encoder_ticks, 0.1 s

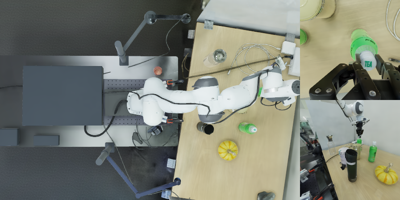R joints -2 34 9 -87 -7 122 28, 704 60 214, 0 -2 -100, 35 94 -1, 32. Camera -67 -12 2013, 3 1 -100, 100 0 3
2021,2438,2155,1056,1969,3442,2366,32

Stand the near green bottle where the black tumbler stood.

2022,2449,2153,1055,1966,3464,2368,0
